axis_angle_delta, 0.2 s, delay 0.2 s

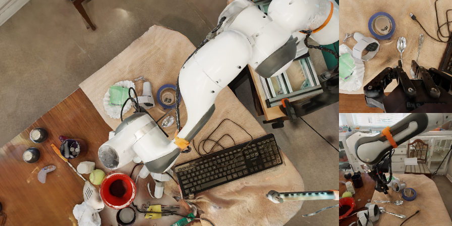R 604 235 126, -33 -15 -93, -42 91 0, 30. Camera 555 292 1152, -3 -11 -99, -97 26 0

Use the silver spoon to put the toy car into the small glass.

position: 0.3 0.1 0.0; rotation: 0.60 -0.20 0.77 0.2; gripper: 3.0
